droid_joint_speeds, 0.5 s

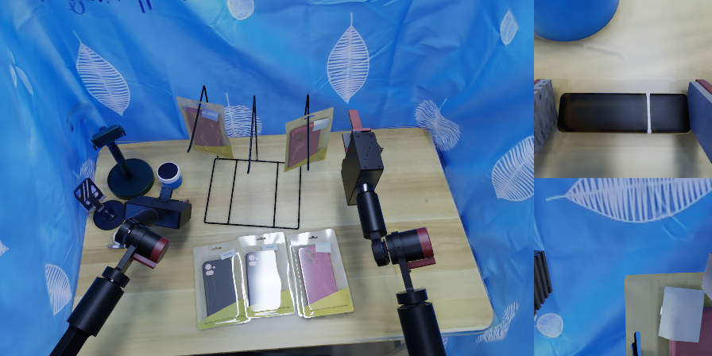R joints 116 -95 -102 -80 -21 19 112, 622 -178 294, 99 11 -3, -3 1 -100, 70. L joints -96 -100 111 -79 19 50 -19, 565 257 16, 64 -9 -76, -14 -99 0, 60. Camera 62 -16 1005, 51 2 -86, 4 -100 0

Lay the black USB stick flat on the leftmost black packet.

[0.00, 0.00, 0.00, 0.00, 0.00, 0.00, 0.00, 0.01, 0.00, 0.00, 0.00, 0.00, 0.00, 0.00, 0.00, 0.29]
